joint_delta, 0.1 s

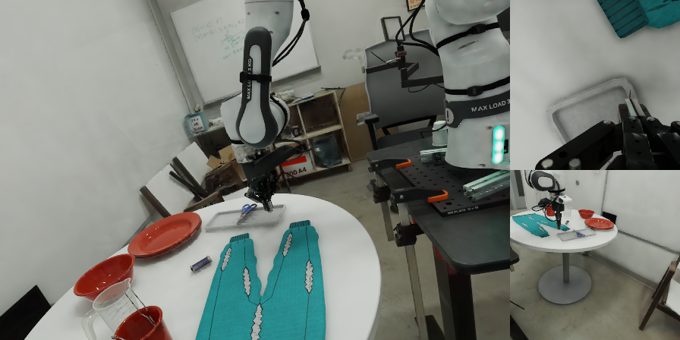R joints -8 35 -4 -127 5 163 22, 521 -121 55, -1 0 -100, 61 79 -1, 1. Camera 346 679 439, 21 -93 -30, -95 -11 -30

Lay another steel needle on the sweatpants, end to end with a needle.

R571457475445550510650499
